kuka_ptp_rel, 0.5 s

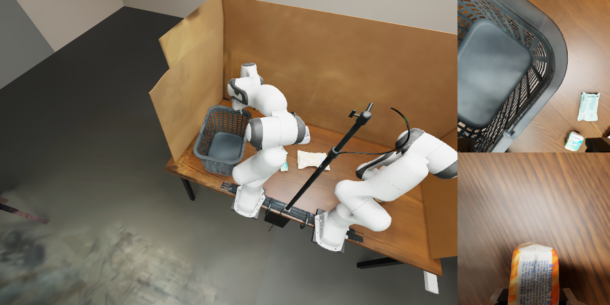R joints -33 21 1 -158 -5 179 -46, 313 -439 51, 0 0 -100, 89 -45 0, 21. L joints 45 -19 -17 -135 -8 107 32, 370 420 379, -13 -13 -98, 70 -71 0, 77. Camera -515 193 1300, 50 20 -84, 37 -93 0

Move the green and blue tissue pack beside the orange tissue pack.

R: PTP_REL {A1 0.91, A2 0.25, A3 -0.68, A4 0.02, A5 0.14, A6 0.32, A7 0.20}
R: GRIP(53.4)
L: GRIP(78.0)
